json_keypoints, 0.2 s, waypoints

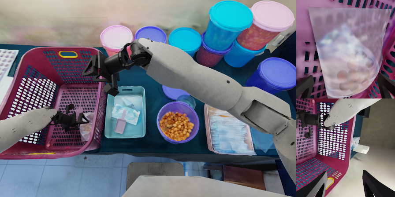R 457 275 448, -15 89 -43, -10 42 90, 49. L 384 467 26, -1 -46 -89, 26 -86 45, 89. Base. Head 0 66. Camera 166 61 896, 41 1 -91, 1 -100 0
{"right": {"points": [475.1, 168.3, 500.0, 460.8, 260.3, 416.7, 453.7, 289.5, 479.0]}, "left": {"points": [385.0, 522.4, 132.4, 398.0, 420.2, 50.4, 369.6, 513.1, 2.0]}, "base": [0.0, 0.0, 0.000], "head": [0.000, 1.155]}

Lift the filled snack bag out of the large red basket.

{"right": {"points": [475.0, 168.5, 500.2, 460.8, 260.0, 416.2, 453.5, 289.9, 479.4]}, "left": {"points": [385.3, 519.6, 132.8, 398.4, 417.5, 50.1, 369.9, 511.9, 2.0]}, "base": [0.0, 0.0, -0.001], "head": [0.000, 1.158]}
